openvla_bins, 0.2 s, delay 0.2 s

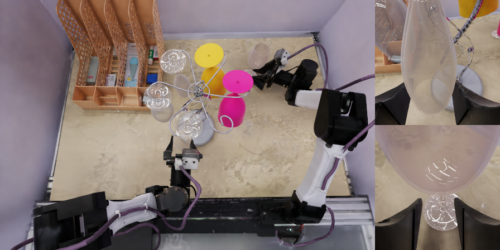R 272 -216 865, -86 -44 27, 50 -80 31, 47. L -19 46 655, 4 -96 29, 99 6 9, 53. Camera 801, -1 -31 -95

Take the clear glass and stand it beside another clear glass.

138 136 111 140 128 129 133 119 133 126 129 130 130 36
